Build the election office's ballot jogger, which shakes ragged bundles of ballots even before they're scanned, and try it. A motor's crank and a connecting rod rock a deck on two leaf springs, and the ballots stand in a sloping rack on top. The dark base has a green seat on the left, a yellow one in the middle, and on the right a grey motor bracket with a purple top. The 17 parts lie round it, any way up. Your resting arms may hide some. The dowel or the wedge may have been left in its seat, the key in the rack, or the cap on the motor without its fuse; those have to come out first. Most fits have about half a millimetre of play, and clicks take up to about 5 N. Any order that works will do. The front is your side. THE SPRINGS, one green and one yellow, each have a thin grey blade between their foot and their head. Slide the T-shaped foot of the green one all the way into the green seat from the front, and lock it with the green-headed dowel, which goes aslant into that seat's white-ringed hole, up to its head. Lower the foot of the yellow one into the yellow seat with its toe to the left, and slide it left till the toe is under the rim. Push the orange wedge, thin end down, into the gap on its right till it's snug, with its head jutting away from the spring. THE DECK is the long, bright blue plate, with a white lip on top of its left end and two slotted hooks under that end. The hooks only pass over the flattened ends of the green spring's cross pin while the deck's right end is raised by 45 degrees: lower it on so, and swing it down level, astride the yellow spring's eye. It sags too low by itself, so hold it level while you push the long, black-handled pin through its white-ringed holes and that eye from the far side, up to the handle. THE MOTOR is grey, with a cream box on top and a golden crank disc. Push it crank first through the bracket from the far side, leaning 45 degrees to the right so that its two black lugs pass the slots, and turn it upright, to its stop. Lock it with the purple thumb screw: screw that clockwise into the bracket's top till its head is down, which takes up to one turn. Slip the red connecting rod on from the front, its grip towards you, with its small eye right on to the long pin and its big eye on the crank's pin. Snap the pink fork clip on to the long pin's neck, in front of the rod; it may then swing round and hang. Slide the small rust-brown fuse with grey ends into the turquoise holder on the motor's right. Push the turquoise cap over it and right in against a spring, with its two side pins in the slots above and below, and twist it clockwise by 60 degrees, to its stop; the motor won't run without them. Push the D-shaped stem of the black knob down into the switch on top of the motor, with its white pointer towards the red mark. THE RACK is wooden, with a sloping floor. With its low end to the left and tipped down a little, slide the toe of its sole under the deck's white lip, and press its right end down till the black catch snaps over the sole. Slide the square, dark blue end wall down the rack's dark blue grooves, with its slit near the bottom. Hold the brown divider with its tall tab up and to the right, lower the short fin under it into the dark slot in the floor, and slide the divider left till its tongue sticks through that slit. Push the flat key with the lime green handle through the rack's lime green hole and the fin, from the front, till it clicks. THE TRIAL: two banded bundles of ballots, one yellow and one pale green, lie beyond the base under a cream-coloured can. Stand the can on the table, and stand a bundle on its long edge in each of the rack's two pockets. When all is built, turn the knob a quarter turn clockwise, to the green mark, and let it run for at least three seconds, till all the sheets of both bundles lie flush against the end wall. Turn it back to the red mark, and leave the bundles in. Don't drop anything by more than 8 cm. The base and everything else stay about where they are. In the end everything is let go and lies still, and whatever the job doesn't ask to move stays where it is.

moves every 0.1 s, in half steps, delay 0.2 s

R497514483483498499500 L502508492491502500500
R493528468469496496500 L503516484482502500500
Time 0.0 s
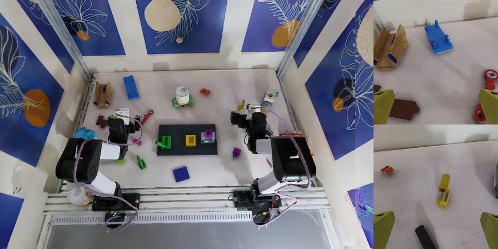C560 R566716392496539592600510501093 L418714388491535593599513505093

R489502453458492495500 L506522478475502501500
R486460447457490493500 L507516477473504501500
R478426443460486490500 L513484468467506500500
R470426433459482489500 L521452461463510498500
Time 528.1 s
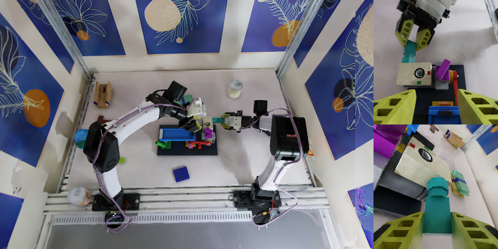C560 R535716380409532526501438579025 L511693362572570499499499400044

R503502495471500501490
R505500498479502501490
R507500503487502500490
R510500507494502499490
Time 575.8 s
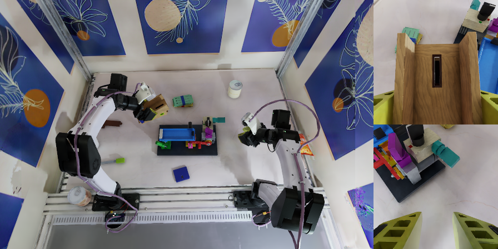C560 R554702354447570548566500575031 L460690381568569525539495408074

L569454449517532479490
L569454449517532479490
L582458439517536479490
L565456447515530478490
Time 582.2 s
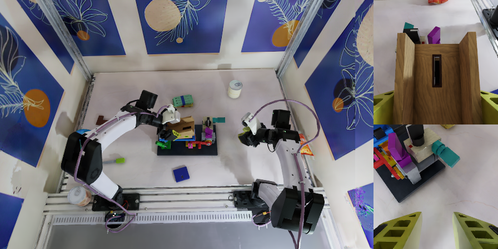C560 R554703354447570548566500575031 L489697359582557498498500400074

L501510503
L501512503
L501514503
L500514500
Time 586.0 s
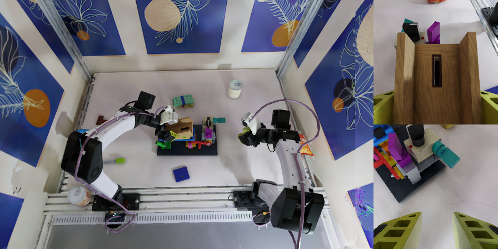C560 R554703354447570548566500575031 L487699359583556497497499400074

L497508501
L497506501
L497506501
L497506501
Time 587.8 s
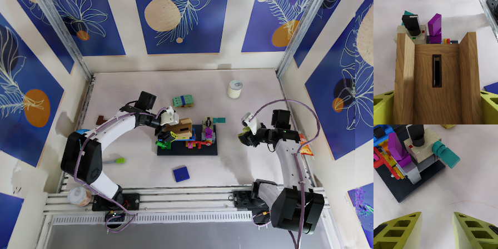C560 R554703354447570548566500575031 L487700359578562499499501400074

L498528495491498518490
L496530494491496520490
L496532494491496520490
L495536491490496522490
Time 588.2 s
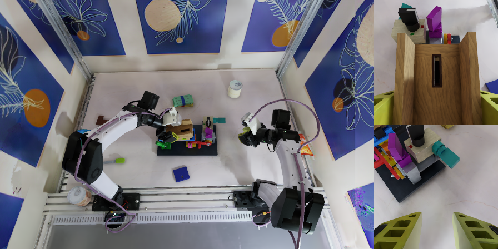C560 R554703354447570548566500575031 L487701359574567500499501400074

L494538490488496521490
L494536490489496519490
L494536490488498516490
L495532491489498515490
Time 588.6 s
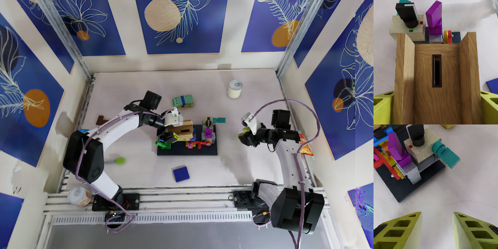C560 R554703354447570548566500575031 L488702359571570500499502400074

L495530491488498512490
L499524493491498509490
L503518493492500507490
L507512494494500504490
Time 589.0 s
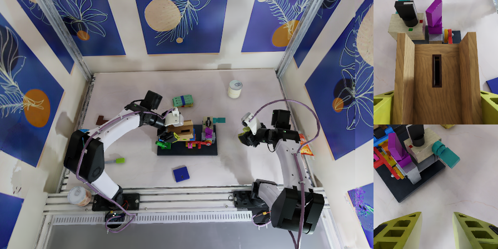C560 R554703354447570548566500575031 L488703359571571500499501400074

L511504496496502500490
L512502497
L512500497
L512500499
L512500499
L512500497
L512500497
L512500497
L512500497
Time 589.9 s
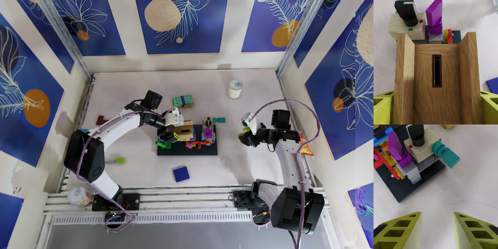C560 R554703354447570548567500575031 L488703359570571500499501400074

L510500498
L507500499
L507500499
L505500498
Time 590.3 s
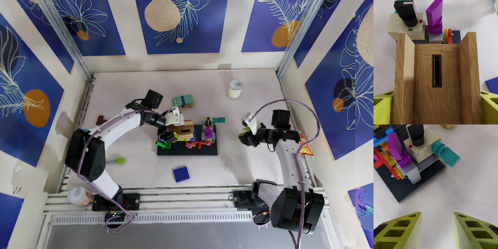C560 R554703354447570548567500575031 L488703359570571499499500400074

L504500500
L504500500
L504500500
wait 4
L500502500500500500519
L496502500500500500519
L494500499497500501518
L494488495
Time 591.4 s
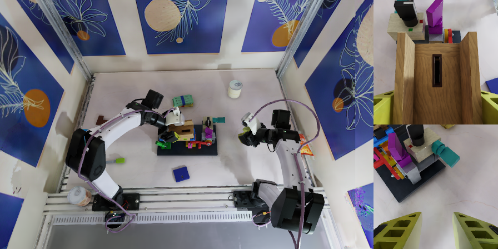C560 R554703354447570548567500575031 L488704359569573499500499400083

L487470490499504493500
L479458488499506493500
L471442491502506490500
L463424498506506487500
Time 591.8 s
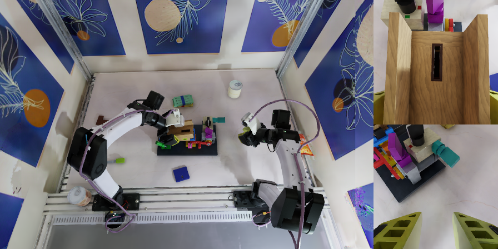C560 R554703354447570548567500575031 L486707358565576497501495400092

L471418506512506484500
L480412508516506481500
L495422502516508481500
L502430496514508480500
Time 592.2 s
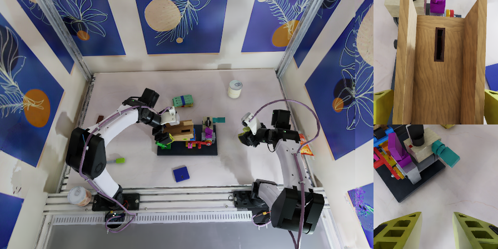C560 R554703354447570548567500575031 L480705360563578497503493400092

L505438494511508481500
L507440494511508481500
L507440494514508480500
L508440497514508480500
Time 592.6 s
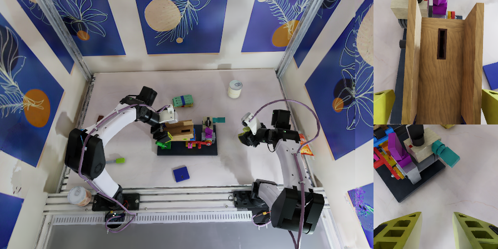C560 R554703354447570548567500575031 L479703360563578497503494400092

L508444497513508482500
L508462497507506486500
L506484496502504492500
L504500495
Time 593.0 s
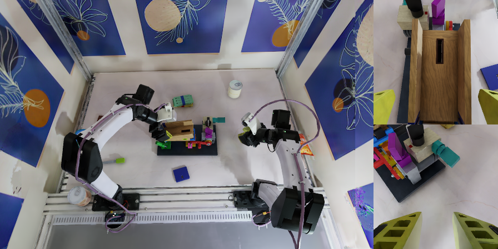C560 R554703354447570548567500575031 L480696360567574500501499400092

L501504498
L501506498
L500506500
L500506500
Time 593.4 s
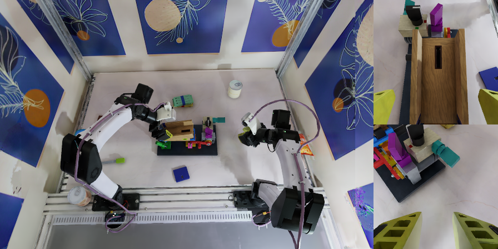C560 R554703354447570548567500575031 L480695360570572499499500400092

L500506500
L500506500
L500506500
L500506500
L498506499
R493502492488504501540 L486506502500492500500
R484506482478508505540 L472506502500486500500
R474506472464512505540 L444508498500476500500
R463504467458514504522 L424504497503468499500
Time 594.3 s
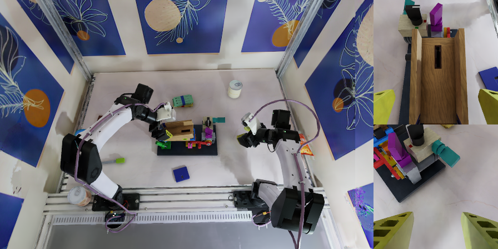C560 R554703354447570547567501574060 L480695359569572499500499400092

R466498473463514504513 L429500500504470497500
R468496474462518502500 L429502500505470498500
R466498473461518499500 L428508499503468499500
R464496474461518497500 L423512494503468499500
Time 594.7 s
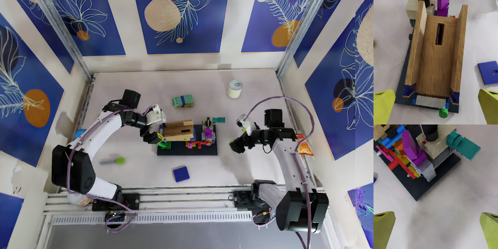C560 R548704349446576537569515571092 L469696357569572508514498401092

R458496471459520494500 L419510497503464499500
R455496470458522491500 L419510499503462499500
R464496474462520491500 L434510500503466499500
R458494471462522486500 L431510500503462499500
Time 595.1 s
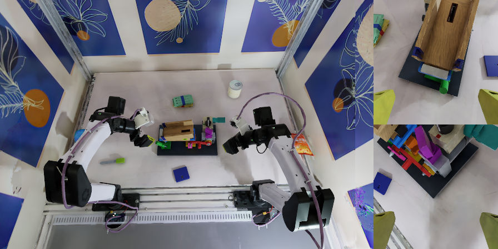C560 R541703344447581525572527564092 L456698356567571520531497405092

R452494466458526480500 L426512502503458499500
R462494473468520483500 L440510505503466499500
R462496473470524479500 L444510506504468500500
R460498468468528474500 L442512506504468500500
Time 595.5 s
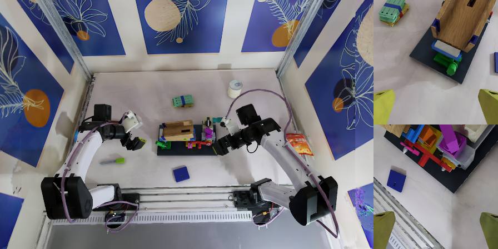C560 R531702338452587511575534556092 L444699355563570533550497413092

R460496472474522476500 L452512504502474501500
R456494470477524474500 L461508503504478502500
R456494468478528467500 L471508504504484502500
R458494471481524469500 L477510502503488504500
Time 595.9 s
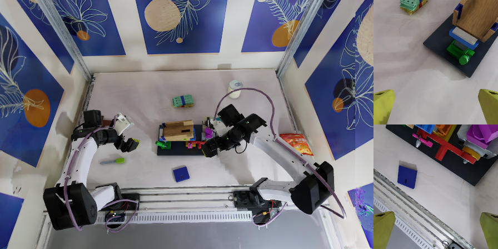C560 R523701332460592501582535546092 L436701354558570542562497421092

R456496468486526464500 L482506505503490504500
R458498467490528460500 L488504506503494504500
R460496468492524461500 L490504506503494504500
R455496470497524463500 L490504506503494504500
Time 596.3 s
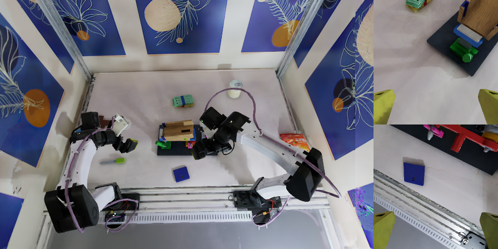C560 R514700326472596495588528537092 L434701354556570545565497424092

R456496472505526462500 L490504506503496504500
R446494470506522463500 L491504505
R440504472510518469500 L494502504
R442516477512516475500 L496502503
